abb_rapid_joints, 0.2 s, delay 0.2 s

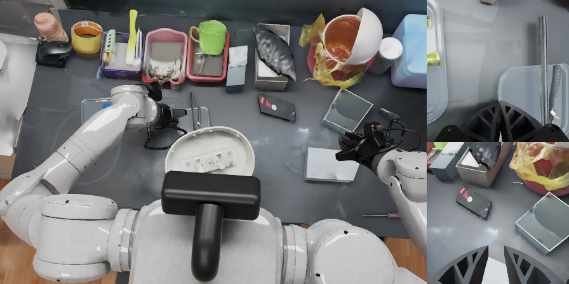R joints 10 31 -38 -129 63 31 12, 302 -321 190, 57 33 -76, 39 -91 -11, 16. L joints 79 -48 -51 -99 -111 41 47, 366 136 18, 21 -36 -91, 15 -91 39, 4. Camera -2 -8 1165, 26 2 -96, 9 -100 0
T_ROB_R: MoveAbsJ [10.4,30.6,-38.2,-128.7,62.6,31.4,11.9], vmax, fine, tool0;
T_ROB_R: g_MoveTo 16.4;
T_ROB_L: MoveAbsJ [78.8,-47.6,-51.3,-98.5,-111.1,40.6,47.2], vmax, fine, tool0;
T_ROB_L: g_MoveTo 3.9;

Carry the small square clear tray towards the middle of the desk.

T_ROB_R: MoveAbsJ [11.1,29.6,-38.9,-128.8,63.6,31.8,11.1], vmax, fine, tool0;
T_ROB_R: g_MoveTo 15.2;
T_ROB_L: MoveAbsJ [77.3,-46.5,-48.9,-98.4,-111.8,39.0,46.2], vmax, fine, tool0;
T_ROB_L: g_MoveTo 0.0;
